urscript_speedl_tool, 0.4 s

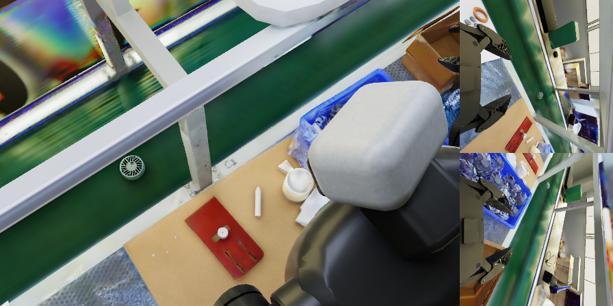R 515 897 664, -74 57 36, 43 -1 90, 92. L -385 898 7, -12 59 80, 99 3 13, 92. Camera 1127, 0 92 39, 100 0 0

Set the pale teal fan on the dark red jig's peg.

speedl(in_tool([0.000, 0.000, 0.000, 0.00, 0.00, 0.00]), a=5) # right
rq_move(0) # right
speedl(in_tool([0.018, 0.027, 0.069, -0.01, -0.06, 0.01]), a=5) # left
rq_move(0) # left
